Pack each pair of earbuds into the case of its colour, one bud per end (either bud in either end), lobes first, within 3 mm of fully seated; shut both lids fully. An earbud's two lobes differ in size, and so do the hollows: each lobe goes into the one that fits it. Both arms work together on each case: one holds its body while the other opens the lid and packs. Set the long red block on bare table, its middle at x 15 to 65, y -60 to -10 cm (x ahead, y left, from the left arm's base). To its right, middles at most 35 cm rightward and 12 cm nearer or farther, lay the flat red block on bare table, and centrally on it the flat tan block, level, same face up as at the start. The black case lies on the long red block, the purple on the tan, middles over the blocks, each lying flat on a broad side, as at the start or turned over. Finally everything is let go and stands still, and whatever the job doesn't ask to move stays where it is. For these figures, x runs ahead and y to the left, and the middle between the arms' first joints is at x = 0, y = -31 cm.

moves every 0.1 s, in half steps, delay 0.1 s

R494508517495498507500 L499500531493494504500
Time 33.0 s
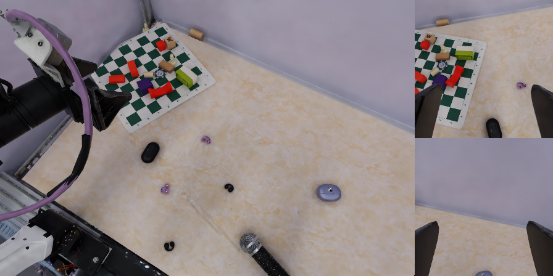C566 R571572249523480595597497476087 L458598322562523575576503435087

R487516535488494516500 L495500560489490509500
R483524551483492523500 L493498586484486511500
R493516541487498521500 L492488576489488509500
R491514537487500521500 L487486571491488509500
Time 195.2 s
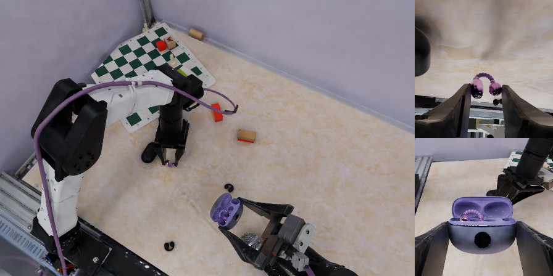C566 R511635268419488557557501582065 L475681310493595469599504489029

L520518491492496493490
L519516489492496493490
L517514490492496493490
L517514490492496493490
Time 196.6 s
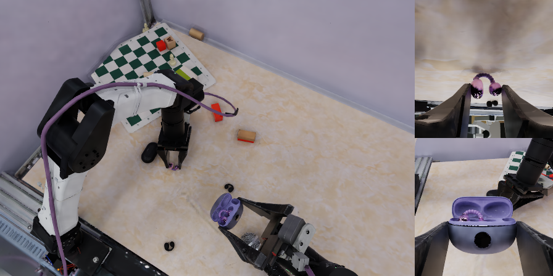C566 R511635268419488557557501582065 L477684308497593465600500491029

L498498501500500500523
hold
hold
hold
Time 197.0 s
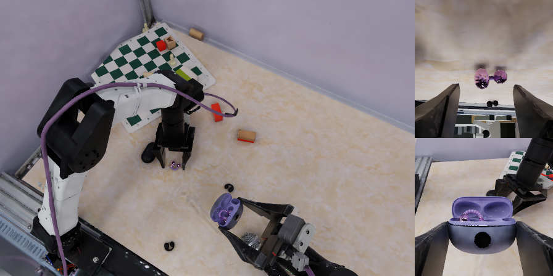C566 R511635268419488557557501582065 L477684308497593464600500492052

hold
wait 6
R496462481499496503490 L501476502
R493426463502492503490 L501456502
R488394438503488505490 L503424510504504500500
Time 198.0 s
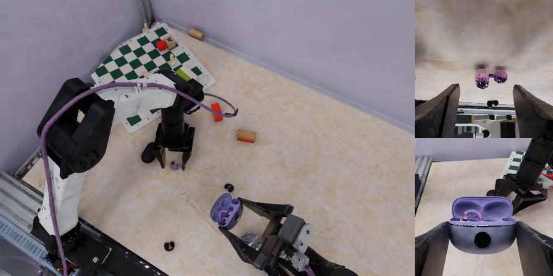C566 R511633268419488557557502582065 L477684308496593464600501492052

R486380425503486505490 L507396521512506498500
R488424445496488505490 L510408526529510498494
R492476473486492503490 L508430523541514500494
R495514496480494502490 L507460517548518503495
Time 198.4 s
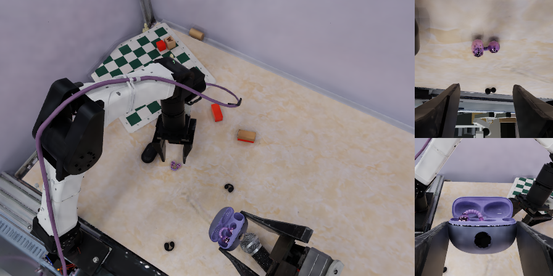C566 R510614258417481552554493584065 L478674311497595468600500490049

R497522504480496502490 L511484519553518505500
R497512502488496502490 L514500524557514503500
R498506501492496502490 L514504533560510501500
R498502501494498501490 L522494543564506496500
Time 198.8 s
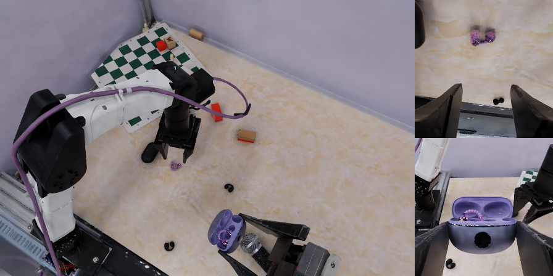C566 R509617258416484552552500585065 L480670310494599489598504480047

L529486548567506492500
R498494501 L532480549568504490500
R500492500 L534478548568502487500
R500494500 L532478544568500487500
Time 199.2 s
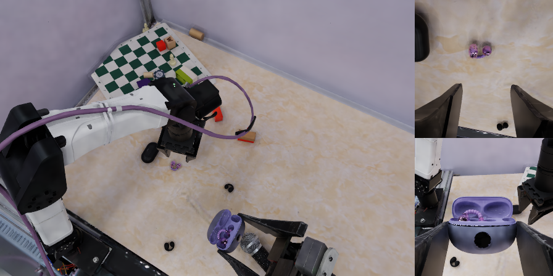C566 R509618258416485552552503586065 L482669311495599514597508476047

R502496499 L533476543569498484500
R500496500 L532474542569496484500
R500496500 L530474538570494482500
R499496498 L524476535572492481500
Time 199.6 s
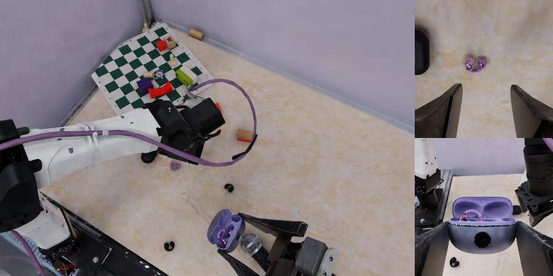C566 R509618258416485552552503586065 L484668312500593538596511474047

L519476530573490480500
L512476525572488478500
L510476522573486475500
L497476515572484473500
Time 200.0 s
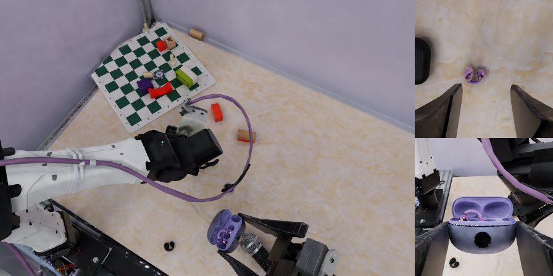C566 R509617258416485551552502586065 L484669310504580560596513476047

L490476510573482471500
L479474507573480466500
L474470507571480463500
L485466515557480466500
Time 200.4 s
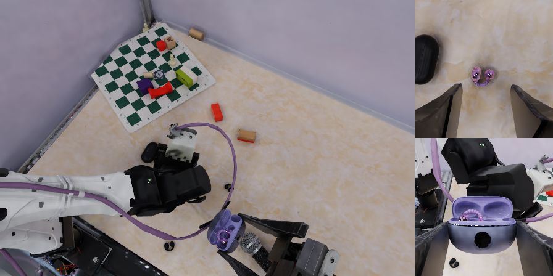C566 R509617258416485551552502586065 L479672306507561579597514480047

L496472521544482468500
L505480522535484472500
L498496517529486477500
L497504511523488485500
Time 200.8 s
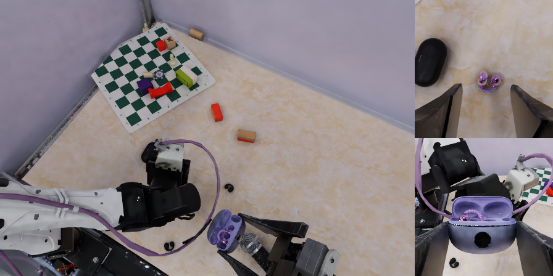C566 R509617258416485551552502586065 L477672306509547588599508485047

L499504510520490487500
L499506510518490488500
L493508508517490490500
L493508508517490490500
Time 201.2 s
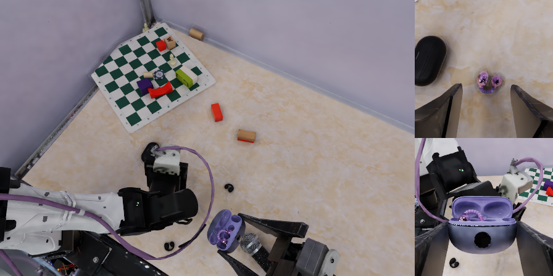C566 R509617258416485551552502586065 L477674306510543590599505487047

L493508508517492490500
L493502508516492491500
L496496509514492492500
L499490510512492493500
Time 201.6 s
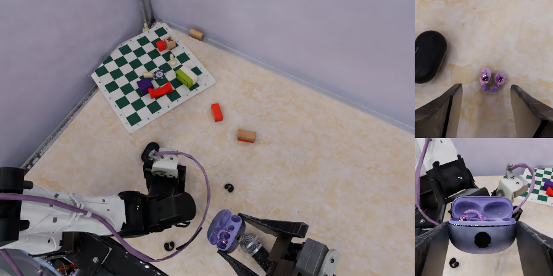C566 R509617258416485551552502586065 L476677306510541591599503488047

L499490510513492495500
L499492510513492495500
L498492508511494496500
L498492508510494497500
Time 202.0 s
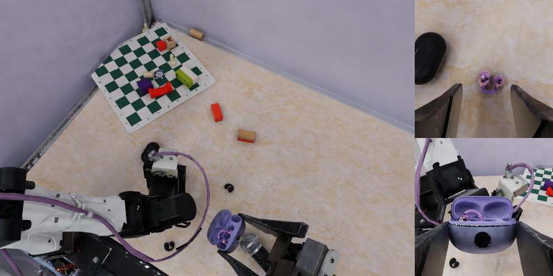C566 R509617258416485551552502586065 L476676306509539591599503489047

L497492506507496496500
L496496505505496497500
hold
L497502499
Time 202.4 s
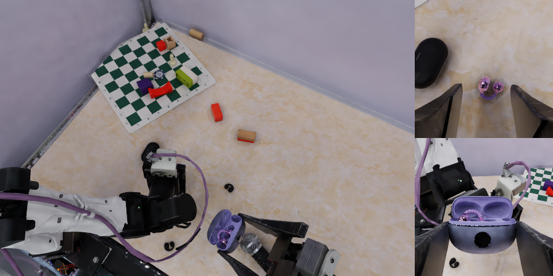C566 R509617258416485551552502586065 L476675307508535593600501491047

L499504498
hold
L499504498
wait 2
L501502497495512503500
L500500496490522503500
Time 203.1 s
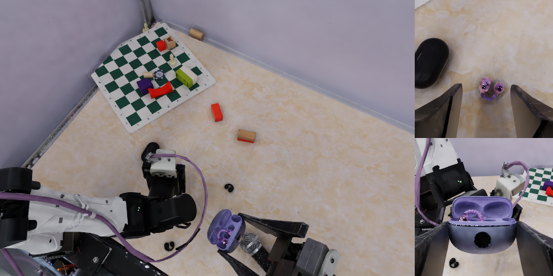C566 R509617258416485552552502585065 L476675307508535593600500492047

L504504495489538501500
L519500496491550496500
L530488500498558492500
L538478499507564492500
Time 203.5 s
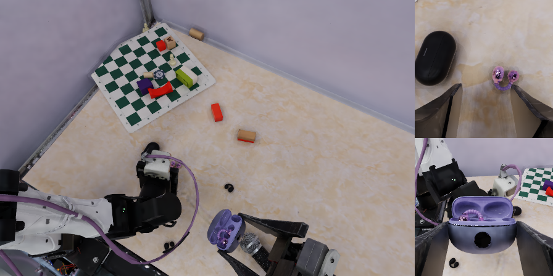C566 R509617258416485552552502585065 L471679306517540590598504479047

L547466499508552489500
L551460501508538486500
L551458501507524484500
L539466501504518486500
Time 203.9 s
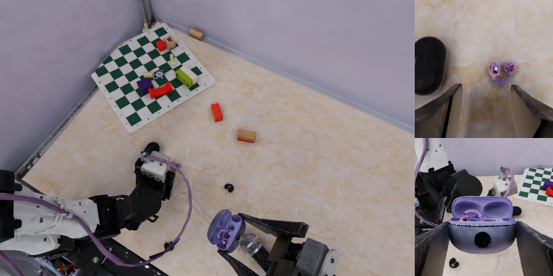C566 R509617258416485552552502585065 L473679306534539586592505461047

L529474502503512489500
L523478501501510490500
L519480501502508492500
L513486502502506495500
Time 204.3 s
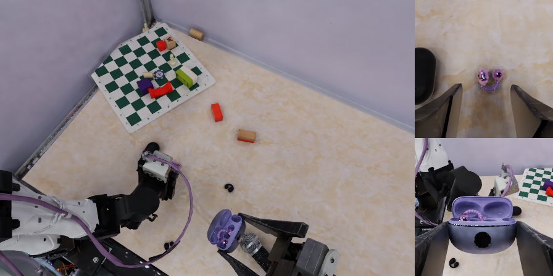C566 R509617258416485552552502585065 L476677306539537584590503457047

L508492502
hold
hold
hold
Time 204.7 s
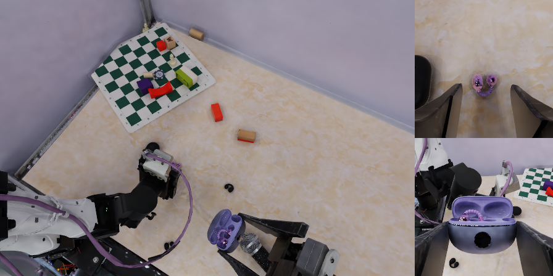C566 R509617258416485552552502585065 L477676306542536583589501455047

hold
L503514510500496500500
L506524519
L508528523
L510526522500496500500
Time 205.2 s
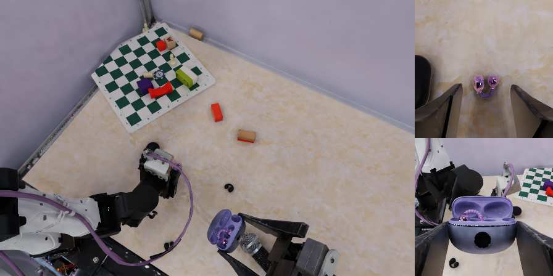C566 R509617258416485552552502585065 L476678307540537584590502456047

L519512517
L520508516501498493500
L520508516502498495500
L521506513502500495500
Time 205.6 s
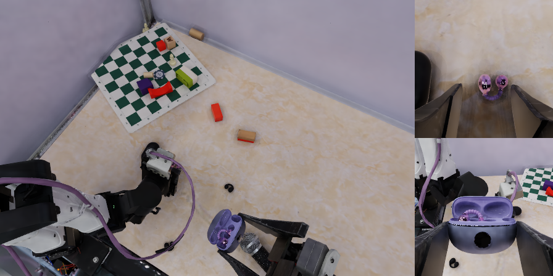C566 R509617258416485552552502585065 L476683309538538584590503458047

L523506512503500494500
L522508511503500494500
L519506510
L516506507
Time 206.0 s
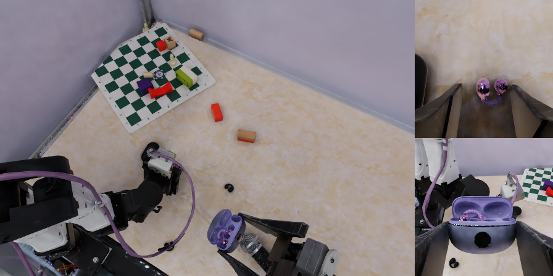C566 R509617258416485552552502585065 L477684310539536585591501458047

L512504505
L509504504
L509506504
L509506504
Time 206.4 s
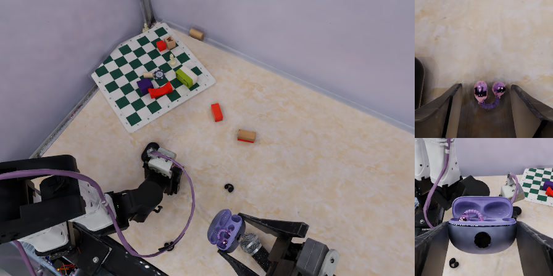C566 R509617258416485552552502585065 L478684311539535585591501458047

L508506502
L503504501
L497504499
L497504499
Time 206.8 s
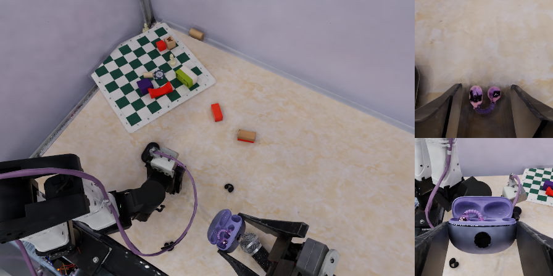C566 R509617258416485552552502585065 L479684311539535585591500458046

L497504499
L497504499
L497504499
L497504499
L497504499
L496504497
L496504497
L496504497
L496504497
L496504497
L496504497
L496504497
L496504497
L497504499
L496504497
L497504499
L497500499
L497498499
L497498499498500501460
L497498499498500501460
L497498499498500501465
L499498498500500500472
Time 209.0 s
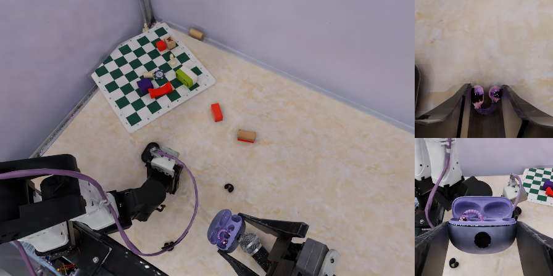C566 R509617258416485552552502585065 L479684311539536585591501458029

L500498500499500498472
L500498500499500498472
hold
hold
